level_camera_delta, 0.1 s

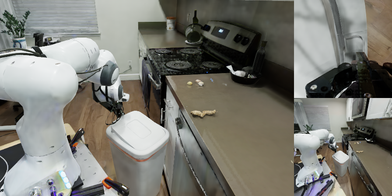R -201 769 1117, 3 100 6, -68 -3 74, 0. Camera 445, 0 47 88, 100 0 0

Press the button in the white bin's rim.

R502507498500498501500
